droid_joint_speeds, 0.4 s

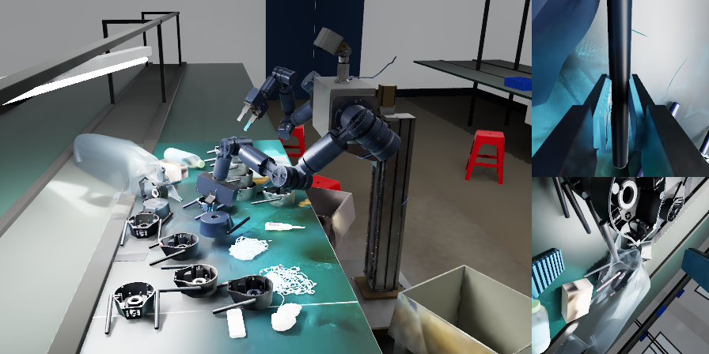R joints 132 -51 90 132 70 -111 82, 352 -438 323, 59 38 -71, 34 68 65, 92. L joints -130 -113 144 -58 -13 85 -117, 517 55 78, 23 -14 -96, 83 -49 27, 12. Camera 490 1835 884, -10 -93 -34, -99 11 0

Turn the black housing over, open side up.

[0.00, -0.03, 0.05, -0.03, 0.02, 0.04, -0.01, 0.00, -0.02, 0.00, 0.00, -0.13, -0.02, 0.14, -0.03, 1.00]
